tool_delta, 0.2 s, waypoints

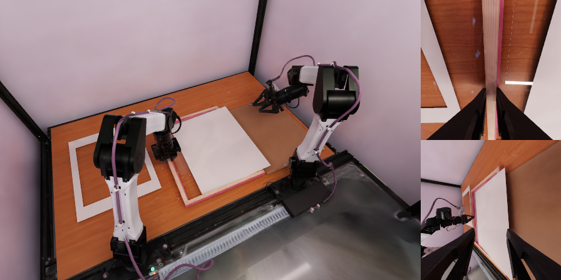R 200 635 726, -80 60 9, 60 78 18, 49. L -171 759 544, -2 100 6, 91 -1 41, 15. Camera 782, 0 76 65, 100 0 0

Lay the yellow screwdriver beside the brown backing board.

R500500500500500500499 L500495498482499499485
